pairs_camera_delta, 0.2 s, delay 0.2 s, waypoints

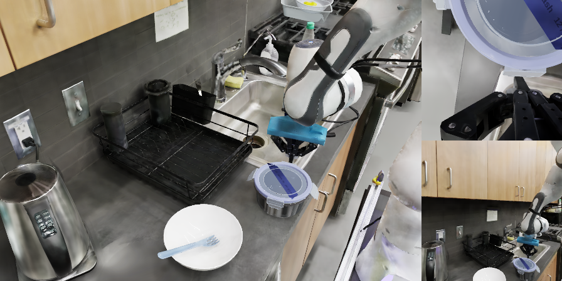R 225 56 1015, 1 80 61, -93 -21 29, 0. Camera 726, 0 -80 -60

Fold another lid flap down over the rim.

position x=-7 y=+18 z=-2 rotation rx=-0.4 ry=+0.1 rz=+0.8
